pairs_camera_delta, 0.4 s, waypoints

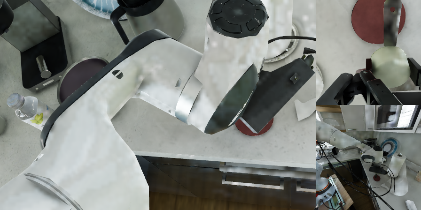R 166 -15 691, 21 28 94, -70 71 -5, 52. Camera 701, -35 -42 -83

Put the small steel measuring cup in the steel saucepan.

position x=-113 y=-55 z=-67 rotation rx=+3.9 ry=+7.1 rz=+13.6 grip=-40
